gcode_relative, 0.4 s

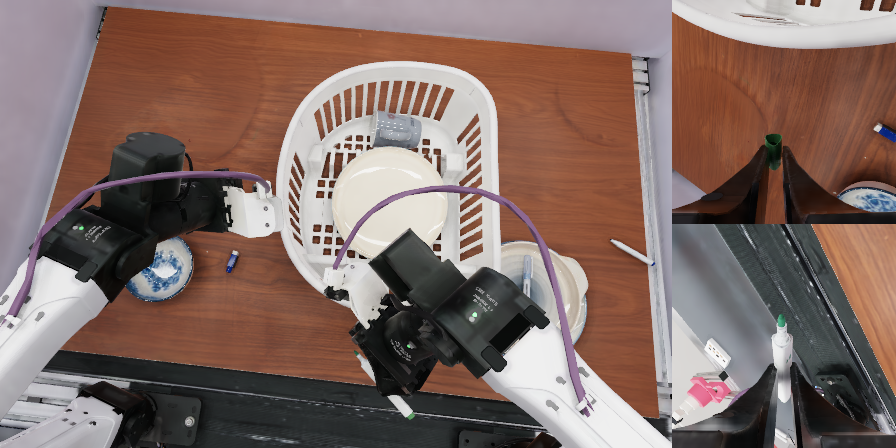R 104 -65 178, -34 42 -84, 68 -51 -53, 12. L 344 191 168, 53 -41 -74, -84 -18 -51, 11. Camera 144 3 778, 26 3 -96, 11 -99 0

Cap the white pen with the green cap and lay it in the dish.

T1 G91 G1 X10.5 Y1.8 Z20.6 A1.9 B6.9 C-7.7 S0.0
T2 G91 G1 X-21.2 Y-31.7 Z19.8 A0.0 B-7.4 C-8.4 S0.0
